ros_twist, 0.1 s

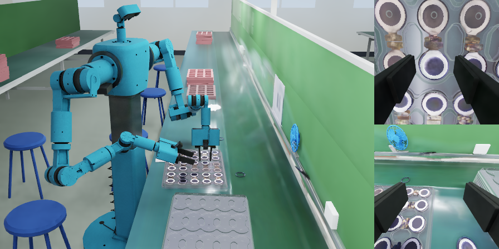R 418 -189 166, 87 35 -34, 37 -93 0, 68. L 404 72 48, 6 -20 -98, -94 -33 0, 46. Camera 938 -1680 900, -32 88 -34, 94 34 0

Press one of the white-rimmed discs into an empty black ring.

right_twist: {linear: {x: 0.000, y: 0.000, z: 0.000}, angular: {x: 0.00, y: 0.00, z: 0.00}}
right_gripper: {position: 0.068}
left_twist: {linear: {x: 0.002, y: 0.008, z: -0.002}, angular: {x: 0.00, y: 0.00, z: 0.00}}
left_gripper: {position: 0.045}
